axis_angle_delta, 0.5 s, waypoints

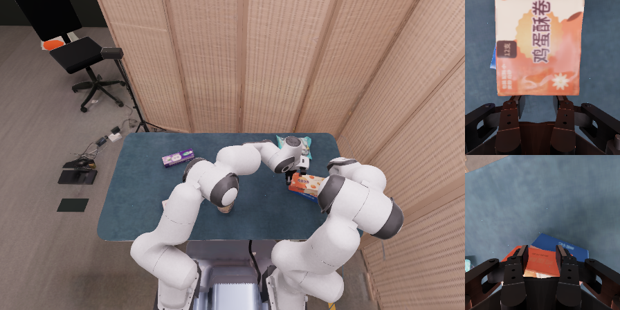R 447 -523 92, 32 10 -94, -94 14 -31, 36. L 495 -279 90, -3 -14 -99, -99 14 1, 37. Camera -160 18 1243, 57 1 -82, 6 -100 2

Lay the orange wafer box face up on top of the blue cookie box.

right position: -0.3 -3.1 6.7; rotation: 0.93 -0.06 0.36 1.0; gripper: 8.5
left position: 0.4 3.1 6.9; rotation: -0.66 -0.66 0.35 0.7; gripper: 8.5
